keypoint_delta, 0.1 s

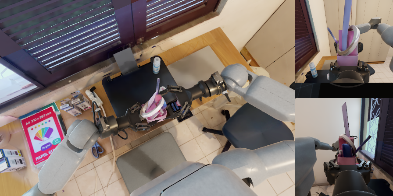R 46 678 172, -91 14 -38, -38 -1 92, 89. L 36 715 167, 88 31 37, 39 0 -92, 67. Camera 1140, 0 95 30, 100 0 0

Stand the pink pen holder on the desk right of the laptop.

R495501498501499499501500499 L500500500484500538516500463
